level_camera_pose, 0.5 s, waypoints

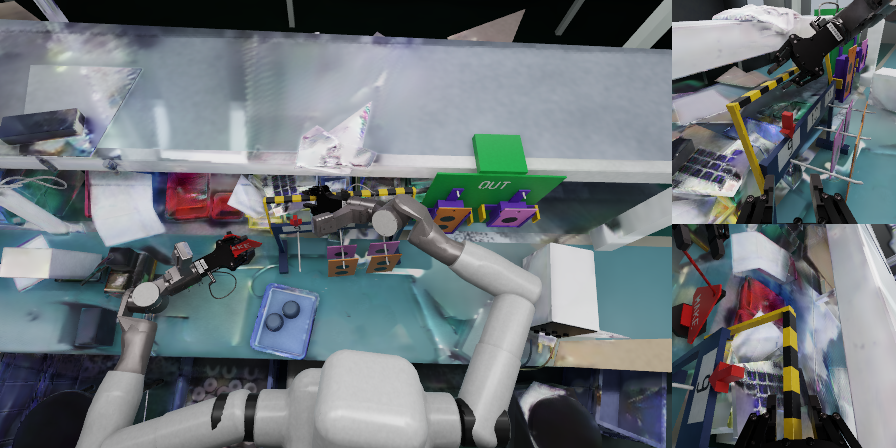R -63 863 444, -80 44 39, -6 -72 69, 29. L -227 905 324, 83 11 54, 55 1 -84, 33. Camera 1222, 2 92 39, 100 -2 0
R484716361420544539494428569029 L443726331583511554555501416033

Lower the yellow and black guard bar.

R482717362420545539494428569015 L443726331583511554555501416034
